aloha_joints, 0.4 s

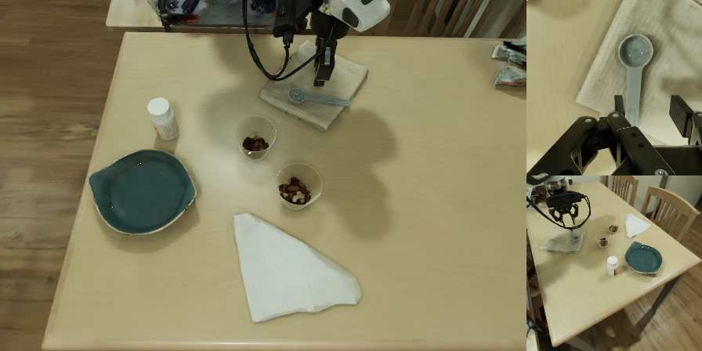R joints 24 7 2 -141 0 148 -58, 433 211 103, 0 0 -100, -100 9 0, 48. Camera 946 76 641, -45 2 -89, 1 100 2
[0.420, 0.114, 0.031, -2.461, 0.002, 2.582, -1.008, 0.54]

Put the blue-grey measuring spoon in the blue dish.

[0.419, 0.265, 0.027, -2.442, -0.006, 2.716, -1.007, 0.55]
